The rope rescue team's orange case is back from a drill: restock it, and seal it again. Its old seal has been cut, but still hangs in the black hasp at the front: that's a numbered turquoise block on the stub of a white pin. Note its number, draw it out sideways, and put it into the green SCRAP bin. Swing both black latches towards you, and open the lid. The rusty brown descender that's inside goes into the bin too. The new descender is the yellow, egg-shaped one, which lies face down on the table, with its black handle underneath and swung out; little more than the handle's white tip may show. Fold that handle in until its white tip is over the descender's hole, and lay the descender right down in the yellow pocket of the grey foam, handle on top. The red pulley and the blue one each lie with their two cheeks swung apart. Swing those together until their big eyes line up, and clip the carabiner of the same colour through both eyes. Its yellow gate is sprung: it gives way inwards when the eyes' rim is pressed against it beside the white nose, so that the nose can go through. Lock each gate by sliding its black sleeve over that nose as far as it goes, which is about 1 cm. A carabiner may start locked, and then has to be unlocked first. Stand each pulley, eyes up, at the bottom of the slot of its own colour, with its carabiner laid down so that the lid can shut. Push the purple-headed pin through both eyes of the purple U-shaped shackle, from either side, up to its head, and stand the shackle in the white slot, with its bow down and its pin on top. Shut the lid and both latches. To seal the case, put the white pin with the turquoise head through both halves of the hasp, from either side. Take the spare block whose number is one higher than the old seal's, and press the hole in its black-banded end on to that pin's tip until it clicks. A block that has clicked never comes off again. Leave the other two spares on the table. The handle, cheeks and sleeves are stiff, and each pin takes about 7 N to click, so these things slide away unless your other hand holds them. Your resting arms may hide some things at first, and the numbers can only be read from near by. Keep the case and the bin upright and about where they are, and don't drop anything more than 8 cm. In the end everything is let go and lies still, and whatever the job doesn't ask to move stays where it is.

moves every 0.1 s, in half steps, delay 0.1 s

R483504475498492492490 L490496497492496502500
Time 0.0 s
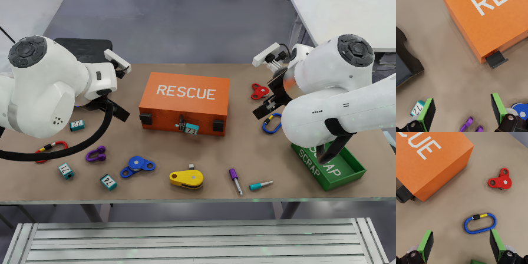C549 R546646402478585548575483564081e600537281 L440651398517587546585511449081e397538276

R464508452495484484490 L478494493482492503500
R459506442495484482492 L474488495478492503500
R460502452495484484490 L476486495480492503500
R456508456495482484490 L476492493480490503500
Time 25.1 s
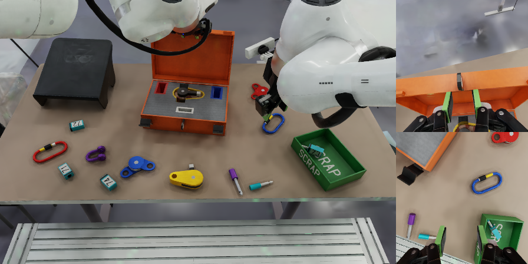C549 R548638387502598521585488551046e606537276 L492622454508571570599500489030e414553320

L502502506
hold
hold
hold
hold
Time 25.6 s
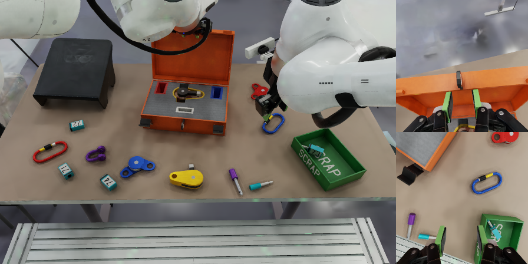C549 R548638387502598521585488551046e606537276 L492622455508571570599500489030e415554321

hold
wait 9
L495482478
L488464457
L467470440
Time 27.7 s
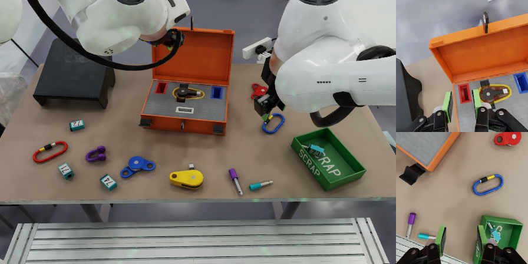C549 R544639389502598520581487557046e603537281 L471618430504575566597513479030e406541294

R439518549494478496507 L449500447493510514500
R444512543494478496507 L447502445495510514500
R444514543494478496505 L447502445495510512500
R441516547492478498500 L449502445493510512500
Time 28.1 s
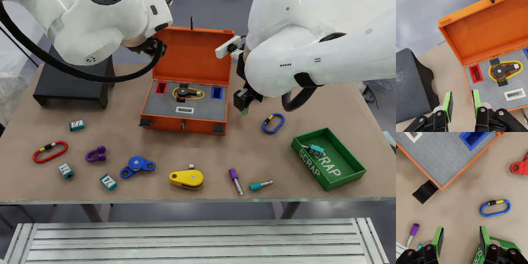C549 R532643399502599516570487571054e594538295 L460618420501578563593522472030e403539281

R442516545492476498500 L449502445493510512500
R442514543492476498500 L449502445493510514500
R442516543494478498507 L449502445496506508500
R442516545494478498507 L449500445
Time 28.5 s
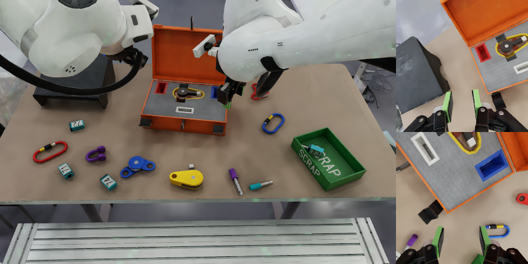C549 R520646407501599512556490582054e586542308 L450618409498580559589528465030e399539269

R442516543494478498505 L447502447500502500500
R442514545492478498500 L470504466
R442516545492476498500 L491502487
R442516545494476500500 L506502502
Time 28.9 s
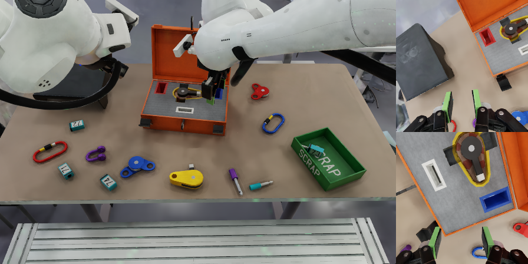C549 R508649416502600508541492591060e577549319 L443618402499580559589528464030e396540260

R440516543494478500504
R442516543494478500500
R446514543492478500500
R466510530494486500500
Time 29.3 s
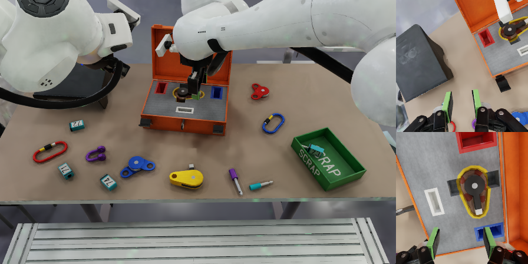C549 R497653424501600504525495597064e570558329 L443618402499581559589528464030e396540261

R475506523496490500500
R473506519498490500500
R471510521498490500500
R479512521498492500500
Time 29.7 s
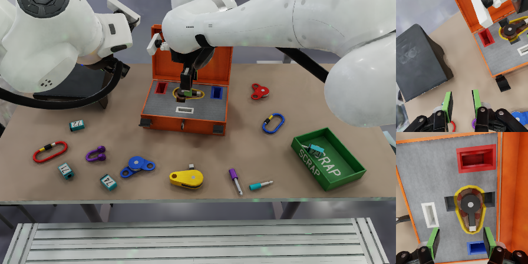C549 R492653428501600503518497598064e566565334 L443618402499580559589528464030e396540261

R485504515498494500500
R487502511498494500500
R485506511
R487508511498496500500
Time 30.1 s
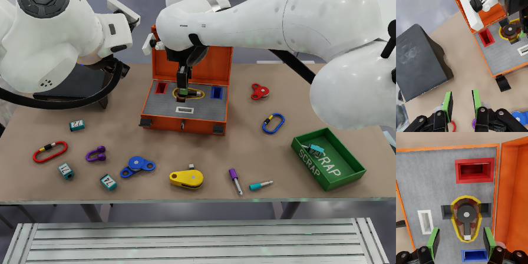C549 R488654430501600502514498599064e564570337 L443618402499580559589528464030e396540261

R487506511498494500500
R489504511
R494504508
R498504504
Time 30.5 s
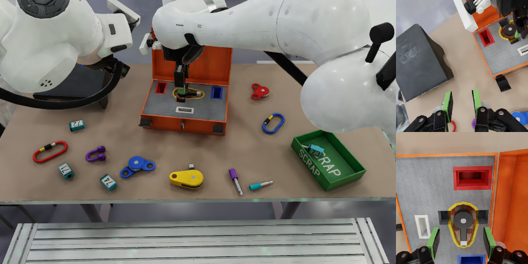C549 R486655432501600501511499599064e562573339 L443618402499580559589528464030e396540261

hold
hold
hold
hold
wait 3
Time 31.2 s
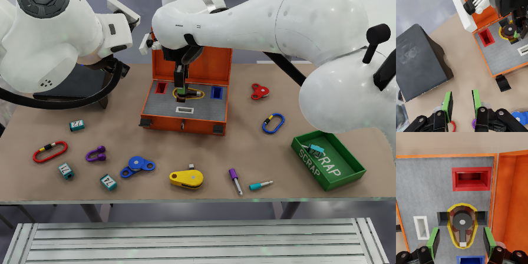C549 R486655432501600501511499599064e562574340 L443618402499580559589528464030e396540261

hold
R500518502500498500500
R500532504
R498530504
R498522502
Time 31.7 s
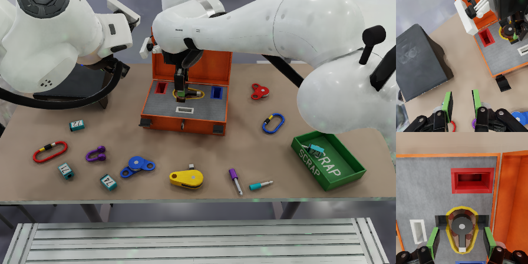C549 R486661433501600500510499599064e561576340 L443618402499580559589528464030e396540261

R500514500
R500520500
R500514502
R500510500
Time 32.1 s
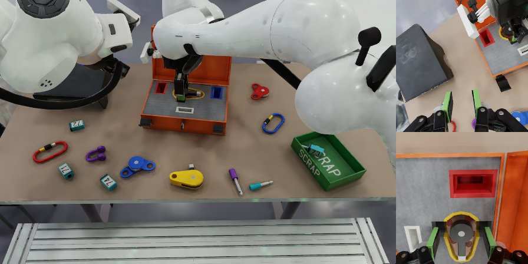C549 R486664433501600500510499599064e561577341 L443618402499580559589528464030e396540261

R500510500
R500514500
R500516502
R502512500
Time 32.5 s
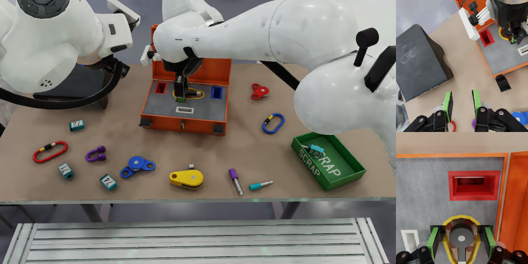C549 R486666433501600500510500599064e561577341 L443618402499580559589528464030e396540261

R502506500
hold
R500498500500500502460
R500498500500500500460
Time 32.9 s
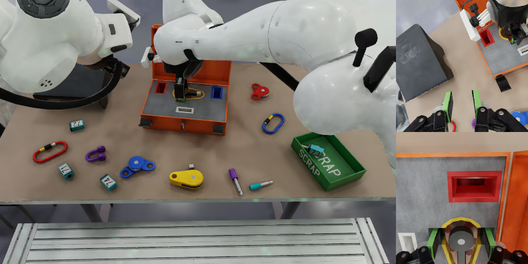C549 R486667433501600501510499599062e561577341 L443618402499580559589528464030e396540261

R500498500500500500460
R500498498500500500460
R502500500500500500460
R502500500500500500460
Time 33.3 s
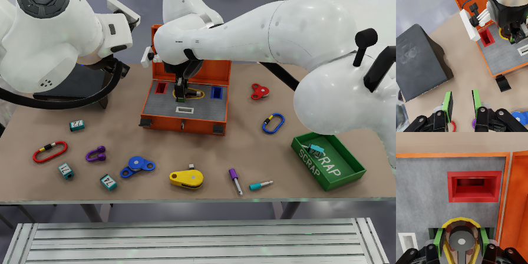C549 R486667433500600500510500599050e561577341 L443618402499580559589528464030e396540261

R500500500500500500460
hold
R500470500 L509518488493510512500
R500442500 L519536475489520523500
R519430487 L528542469485522525500
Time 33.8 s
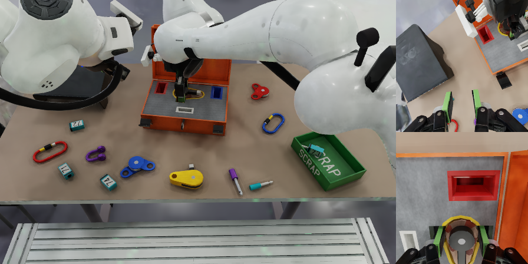C549 R486661433500600501510499599050e562575340 L445622399496583556583534456030e396540261

R537444476 L523534475487520523500
R537472478 L513522487489514515500
R541484476 L515520487491512512505
R548492468 L513522485489514513505
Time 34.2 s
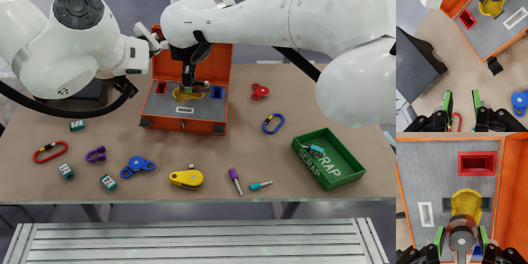C549 R493653429501600500510500599050e567565335 L448628395492586551573540444031e397539264

R562490459500498502490 L517528481489516515500
R540488472 L513516489493510510500
R537494474500492500490 L511516491492510508500
R544500470500484500490 L511520485489514511500
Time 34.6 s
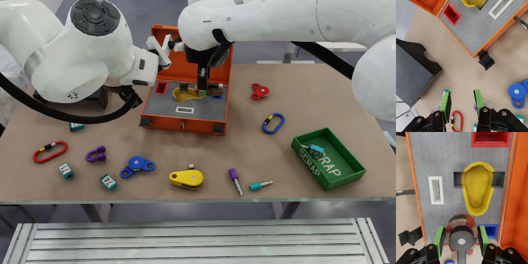C549 R503651422500600500507500600050e574556328 L451632392489588547563543436035e398539267

R564494461500482500490 L519528481487516513500
R544490472500488502490 L515518489491510510500
R535496474500488500490 L511514491491510510500
R542502472500482500490 L513520485489514511500
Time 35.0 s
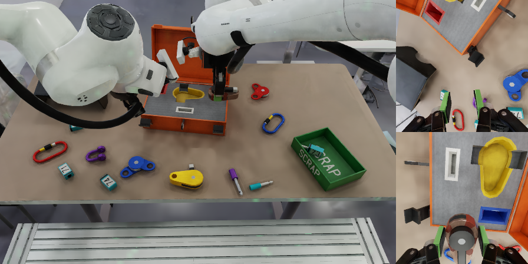C549 R513650417500600500498500600050e580550322 L453636389486589542554543428035e399538269

R564498461502480500490 L519528479487516513500
R542494472502488502490 L515518489492510508500
R536498472500488502490 L511514491490510507506
R542502470500484500490 L511520485487516509506
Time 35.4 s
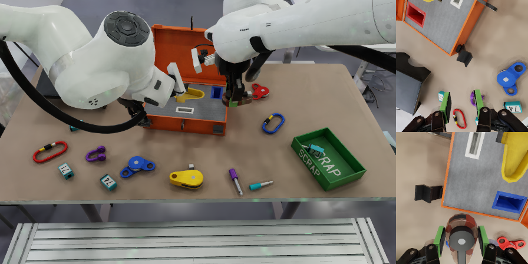C549 R523649411500600500486500599050e585545314 L456640386483591538544542420036e400538273

R564498463500482500490 L519530479485518511500
R540496472502488500490 L515518487492510508500
R535500476500488500490 L513516487490510507500
R546504472500482500490 L513518485487514509500
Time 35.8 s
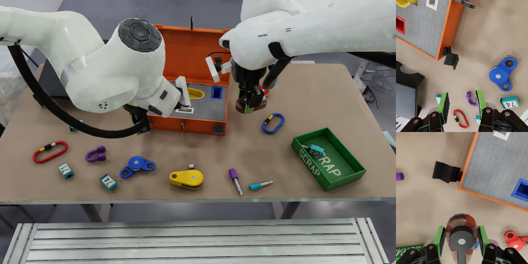C549 R533650404501600500474500597050e590541306 L458645383480592533531538413041e402538277

R566502461500480500490 L519528479485516511500
R539496474502488502490 L515518489490510507500
R533502476500488500490 L513516489490510505500
R544506472500482500490 L513520485488516507500
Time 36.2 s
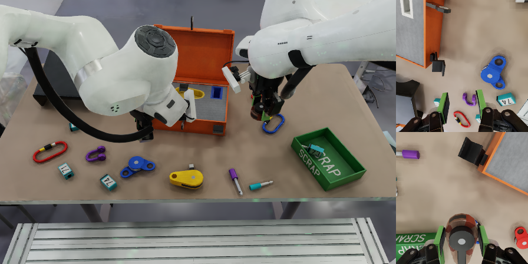C549 R543650398500600500465500594050e594539299 L461649380477593528522533408041e404538280

R566504461500480500490 L517528477483518509500
R541498474502488502490 L515518487490510507500
R535502476500488500490 L513514489490510505505
R543508474500482500490 L513520485488516507505
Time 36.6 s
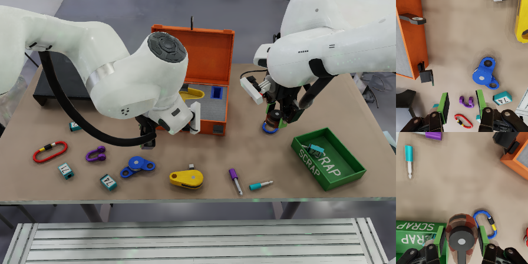C549 R553651392500600500453500588049e598537290 L463654376474594523509526404043e406539284

R564506463502480500490 L517528477483518509500
R541500476502488500490 L515518487488510505500
R535506476500488500490 L513516487488510505500
R545510474500484498490 L513520483486516507500
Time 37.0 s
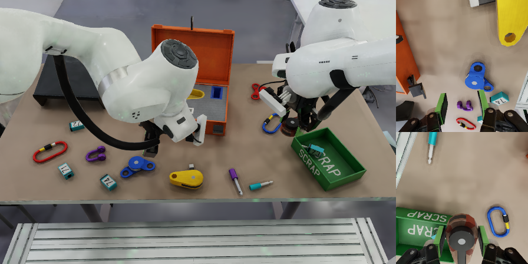C549 R563652386500600500443500582049e602537282 L465658373471594517498518402046e409540288

R566512463502480498490 L519528477484516507500
R541502476502486500490 L517518489490510503500
R537508478500492500490 L513514489490510503500
R545516476500494500490 L513518483486516505500
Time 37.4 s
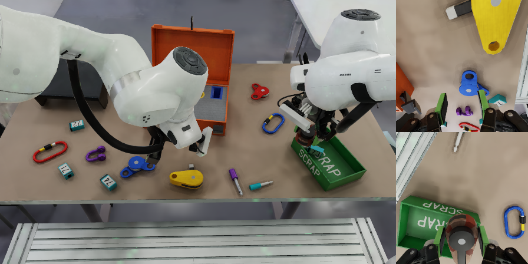C549 R572654380500600500436500577049e605537276 L468662370469594513488510401046e411541291

R564520463500492498490 L519528477482518507500
R541508478502494498490 L515520487488510505500
R533516482 L506506496494502502500
R539530480
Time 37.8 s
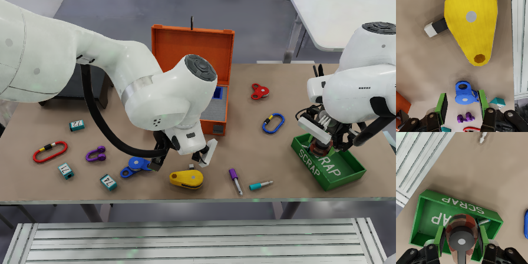C549 R582658374500600500433500574049e608538270 L470666367467594508479501402046e414542295

R552538473
R535520484
R512520497
R502528504
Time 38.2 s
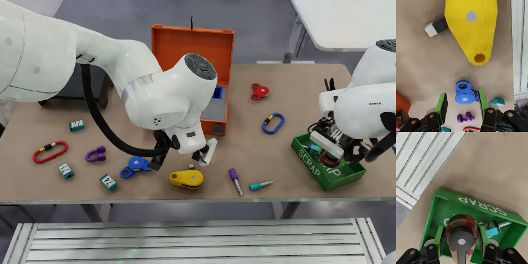C549 R589664369500600500433500574049e608539269 L470666367467594507479500402046e414542295

R502536506
R502526506
R502518504
R500508502
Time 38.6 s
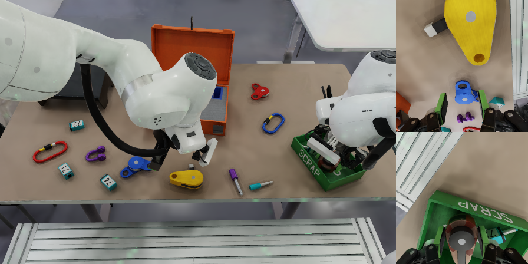C549 R589670369500600500433500574049e607538274 L470666367467594507479500402046e414542295

R500510504
R500510506
R500516504
R500516504
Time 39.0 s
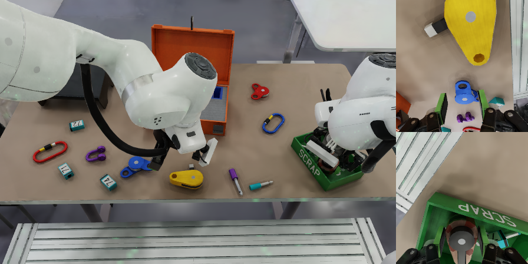C549 R589673369500600500433500574049e606537276 L470666367467594507479500402046e414542295

R500512504
R500506504
R500500504
R500498504
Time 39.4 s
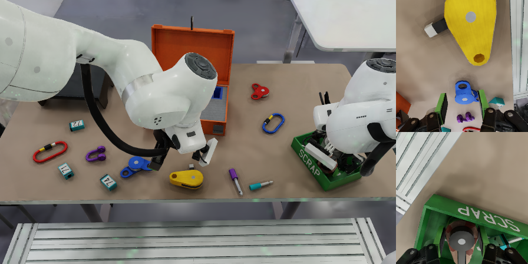C549 R589674369500600500433500574049e606537278 L470666367467594507479500402046e414542295

R500498504
hold
hold
hold
R500500502500500500514 L492518502
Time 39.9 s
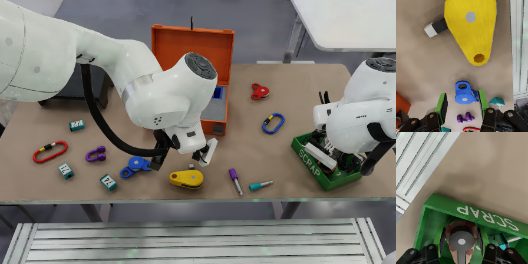C549 R589674370501600500433500574049e606537278 L470666367467594507479500402046e414542296

R500500500500500500513 L486536505
R500500500500500500513 L484546507502498500500
R500500500500500500507 L486542507
R500500498 L492524504
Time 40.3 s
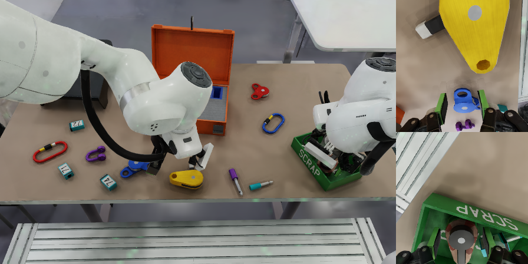C549 R589674370501600500433500574063e606537278 L468674368466594506480500402046e415543298

R500500500 L494514502
R500500500 L496506504
R500500500 L498502502
L500502502502502500460
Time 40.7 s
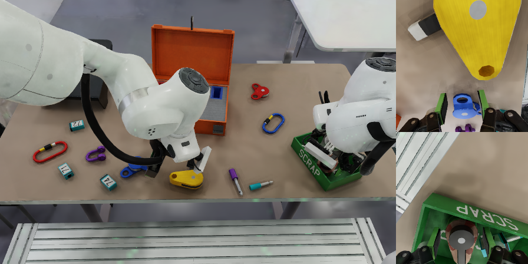C549 R589674370501600500433500574062e606537278 L467676368466594507480500402046e416543299

L500500502502502500460
R500478500 L500502500502500500460
R500454500 L498502500500500500466
R510432501506502504500 L498502500500500500471
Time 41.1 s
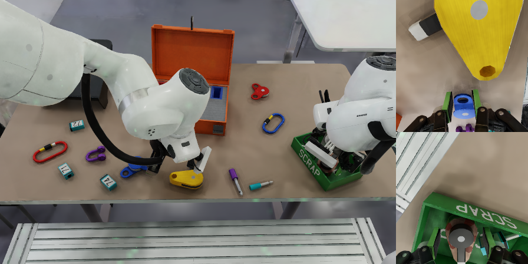C549 R589670370501600501433500574062e607538273 L467676368466594507480500402030e416543299

R520430501512504509500 L498500500500500500471
R532440504517504513500 L498500500500500500471
R530450504517504513500 L500502500
R524460503515504511500
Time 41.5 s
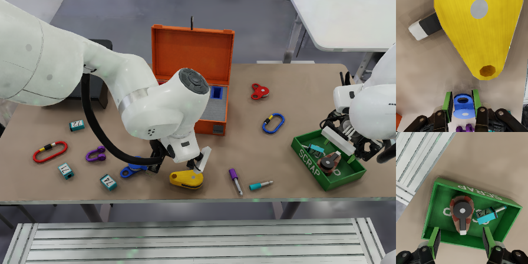C549 R594658372494599510436489576062e611541260 L467676368466594507480500402030e416543299

R512480503510502507500
R510484503508502504500
R510482505508502506500
R512476503508502506500
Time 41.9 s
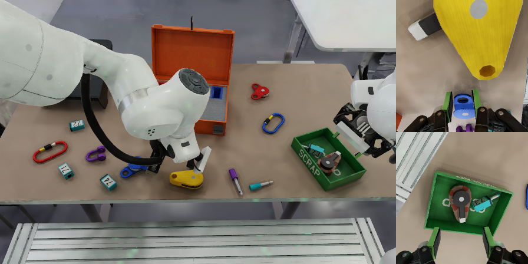C549 R597652373490598519438479576062e614545251 L467676368466594507480500402029e416543299

R510482499506500506500
R508488500506500502500
R508488500506502504500
R508488500506502504500 L500500500
